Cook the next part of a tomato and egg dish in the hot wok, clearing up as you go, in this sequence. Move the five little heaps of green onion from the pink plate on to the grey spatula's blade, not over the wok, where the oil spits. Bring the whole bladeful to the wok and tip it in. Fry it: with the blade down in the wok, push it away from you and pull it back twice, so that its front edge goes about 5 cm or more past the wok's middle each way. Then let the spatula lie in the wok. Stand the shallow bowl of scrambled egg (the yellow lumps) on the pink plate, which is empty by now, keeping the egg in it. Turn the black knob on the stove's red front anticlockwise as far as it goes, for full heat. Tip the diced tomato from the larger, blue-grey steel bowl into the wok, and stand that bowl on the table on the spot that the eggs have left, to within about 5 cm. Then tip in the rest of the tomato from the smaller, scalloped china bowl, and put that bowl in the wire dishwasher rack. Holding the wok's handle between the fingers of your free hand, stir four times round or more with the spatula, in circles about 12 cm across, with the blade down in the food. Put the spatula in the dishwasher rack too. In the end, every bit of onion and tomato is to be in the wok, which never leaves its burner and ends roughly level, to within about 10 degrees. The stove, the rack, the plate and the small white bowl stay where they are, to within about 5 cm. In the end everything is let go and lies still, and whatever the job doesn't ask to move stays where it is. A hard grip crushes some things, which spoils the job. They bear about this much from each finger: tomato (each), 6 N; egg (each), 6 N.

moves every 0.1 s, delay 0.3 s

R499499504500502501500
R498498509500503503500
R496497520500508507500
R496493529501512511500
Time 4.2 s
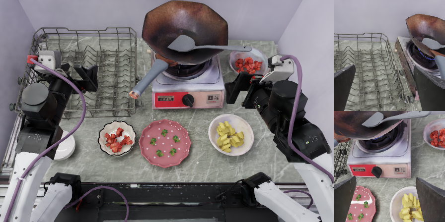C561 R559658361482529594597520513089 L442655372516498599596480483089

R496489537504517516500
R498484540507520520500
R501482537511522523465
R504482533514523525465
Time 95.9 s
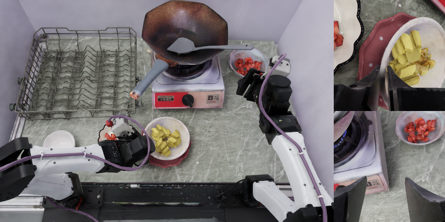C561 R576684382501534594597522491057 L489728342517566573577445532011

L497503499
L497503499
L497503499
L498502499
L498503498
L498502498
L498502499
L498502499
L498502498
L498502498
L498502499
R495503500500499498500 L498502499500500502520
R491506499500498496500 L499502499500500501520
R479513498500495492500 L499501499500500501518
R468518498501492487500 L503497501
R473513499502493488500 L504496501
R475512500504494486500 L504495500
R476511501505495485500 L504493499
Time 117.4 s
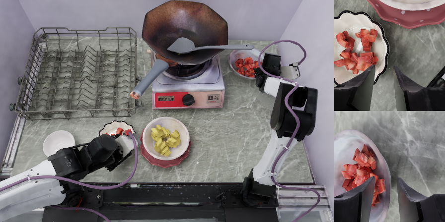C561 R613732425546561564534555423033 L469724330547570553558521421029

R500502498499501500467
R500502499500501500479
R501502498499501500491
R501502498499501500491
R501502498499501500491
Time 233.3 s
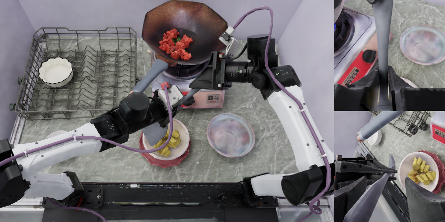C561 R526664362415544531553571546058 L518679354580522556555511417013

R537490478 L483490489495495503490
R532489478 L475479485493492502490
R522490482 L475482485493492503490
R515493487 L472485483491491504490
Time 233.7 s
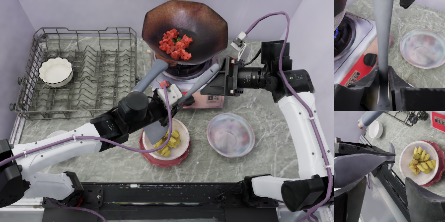C561 R535662356416544530553572544058 L518677354580520556556511418013

R510494491 L469495484488490507490
R509494494 L466500483486488509490
R508493498503501499500 L471508487488491509490
R506493500503501499500 L467507487488490509490
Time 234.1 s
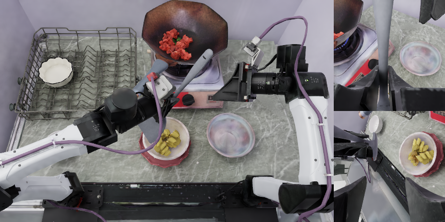C561 R541661350415544529553572544058 L513662351578513561561506421013

R505493502503501499500 L463509488487490510490
R505494503503501500500 L458505486485489510490
R504495504503502500500 L466509488488491509490
R504495505503502500500 L461513490487491510490
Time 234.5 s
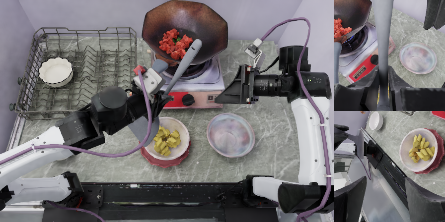C561 R542661349415545528553572544058 L506654347573516566567500426013

R504496505502502500500 L457520491486491511490
R502496504 L452521493484491513490
R501498503 L446524497484491512490
L443528500484492512490
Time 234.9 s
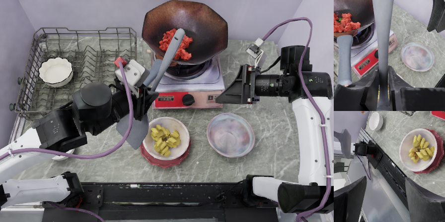C561 R543660349415545529553572545058 L497646344568519570573493431013

L446536500483494513490
L454545502482498514490
L461549503482502514490
L465552505482504513490
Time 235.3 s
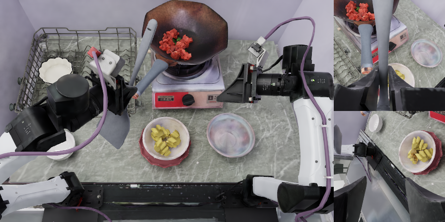C561 R543659349416544530554571545058 L481643347559525577581490442013

L478547499484507512490
L484550501484509511490
L487554505483509510490
L481559514481507510490
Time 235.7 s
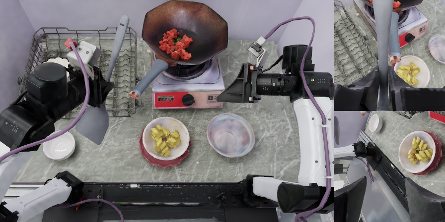C561 R543659349416544531554571546058 L466648353549534580587489451013

L485556510482506509490
L490556512481507509490
L492555514481506508490
L488553518481505507490
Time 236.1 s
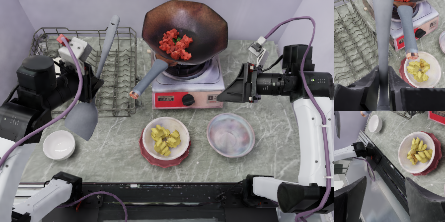C561 R543659349416544531554571546058 L458652358547539579587492452013

L488547513483503506490
L491542516484502505490
L495536518485502504490
L494534526485500504490
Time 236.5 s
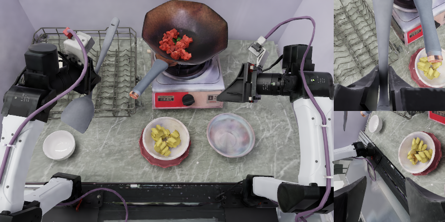C561 R543659349416544531554571546058 L454662367544550575588492453013

L494528520487500503490
L495526521487498504490
L495524522487496504490
L495524530486494505490
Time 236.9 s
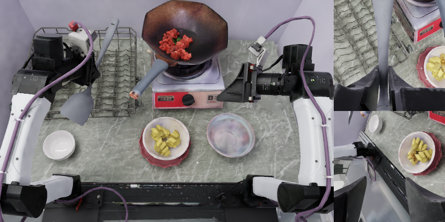C561 R543659350416544531554571546058 L452669377542558570589490455013

L496528520486495504490
L497533519484494504490
L499532518484493504490
L502530526484492504490
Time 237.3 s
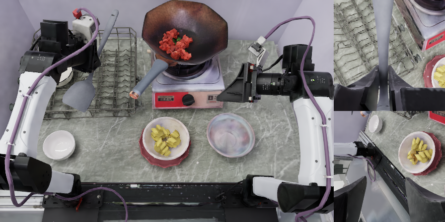C561 R543659350416544531554571546058 L450670389537561570591491459013

L502532514484494503490
L502539511483494504490
L501541510483494505490
L503541518485494505490
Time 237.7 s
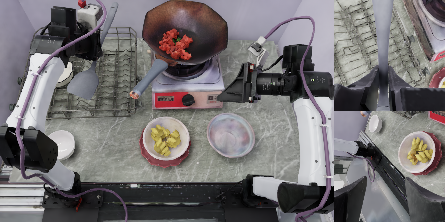C561 R543659350416544531554571546058 L450673401531565570594492466013

L503538509485496504490
L502544506485496505490
L502543508486496506490
L504545514488496506490
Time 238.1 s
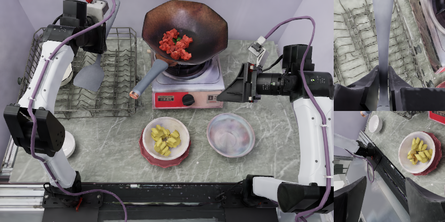C561 R543659350416544531554571546058 L451679411525569568596493471013

L503541508488497505490
L502546506488497505490
L501546506489497506490
L503546511491498506490
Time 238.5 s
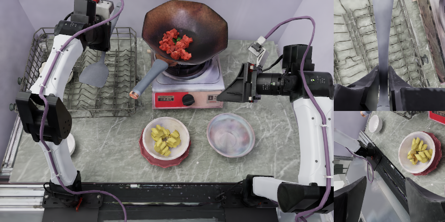C561 R543659350416544531554571546058 L452687419520572566597496475013

L503554509491499506490
L503560504490499505490
L501553498490499505490
L499558491490500504490
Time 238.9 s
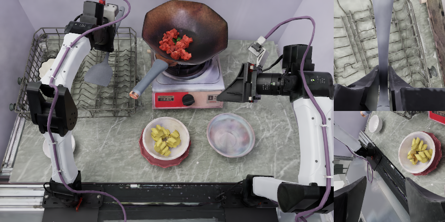C561 R543659350416544531554571546058 L453697426516575565597498477013

L499565485489500504490
L499561481488500503490
L499560480489500503490
L500555482490501503490
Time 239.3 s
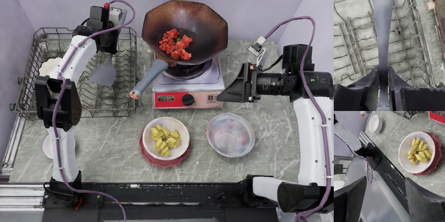C561 R543659350416544531554571546058 L454706432515574566598500478013

L499554482490501503490
L499546481490501503490
L499544480489501503490
L499543478489501503490
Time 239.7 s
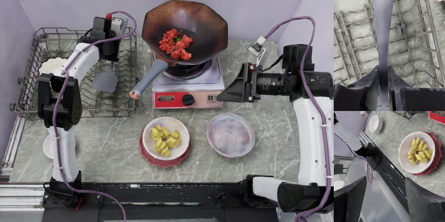C561 R543659350416544531554571546058 L454716432514574565598500478013

L499544478488501503490
L498546476487501503490
L498545475487501503490
L498543474487501503490
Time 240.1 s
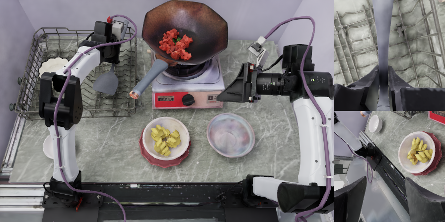C561 R543659350416544531554571546058 L454720433514573567598500479013

L498542474487501503490
L498541475487501503490
L498540474487501503490
L498540473487501504490
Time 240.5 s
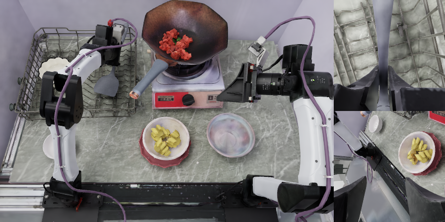C561 R543659350416544531554571546058 L454724433514573567598500479013

L498538473486501504490
L498536473487501504490
L498534473487501503490
L498533473487501503490
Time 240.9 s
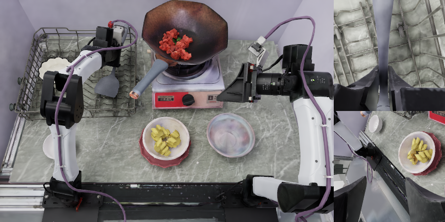C561 R543659350416544531554571546058 L454726434514573567598501479013

L498532473487501503490
L498532472486501503490
L498530474487501503490
L499523479489500503490
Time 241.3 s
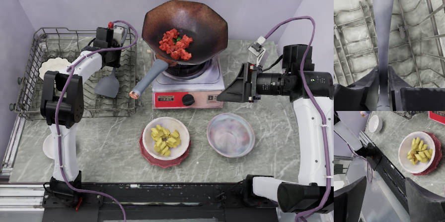C561 R543659350416544531554571546058 L454727433514573567598501479013

L498515485492500502490
L498507491495500502490
L498502496
L498499498
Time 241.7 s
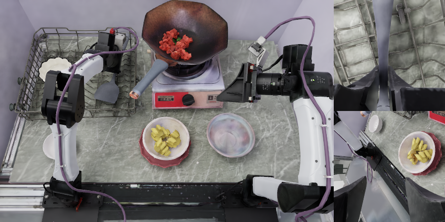C561 R543659350416544531554571546058 L454733428513578561598500478013

L498499499
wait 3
L499499500500500500526
L500499500500500500526
L500498501501500500523
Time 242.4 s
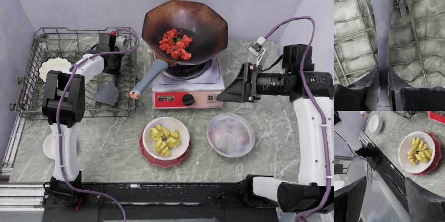C561 R543659350416544531554571545058 L454735427512580558598501478013

L500497503
L500493502
L500490500
L499480495
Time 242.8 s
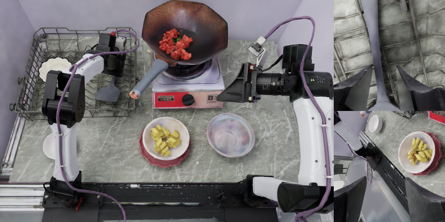C561 R543659350416544531554571545058 L454735426512581557598501478038

L498469489
L495453480
L494439473
L492432464
L491432458
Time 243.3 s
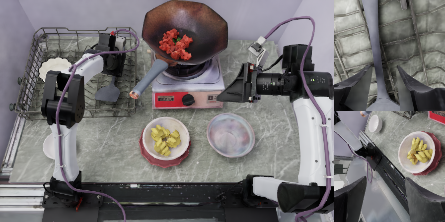C561 R543659350416544531554571545058 L453733425512582556598501478038

L490441455
L490449455496501500500
L493466462495501500500
L494476470495501500500
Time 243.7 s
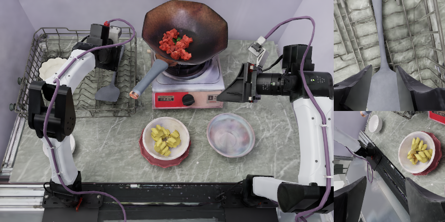C561 R543659350416544531554571545058 L452711417513578561598501478038

L496484483
L498487491
L499487497
L499486499503500499500
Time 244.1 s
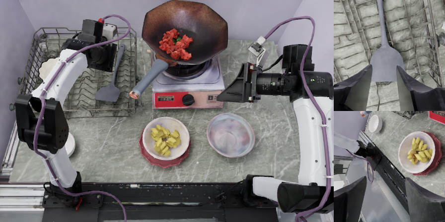C561 R543659350416544531554571545058 L450702406512581557597502478038

L499486501504500499500
L500485501504500499500
L500486502504500499500
L500489502503500499500
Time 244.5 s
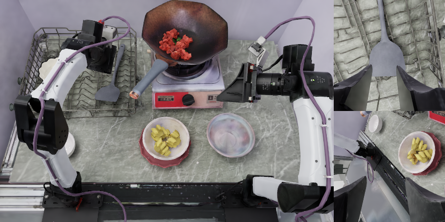C561 R543659350416544531554571545058 L450702404511583555597501478038

L500495501
hold
L500503500
L500503500
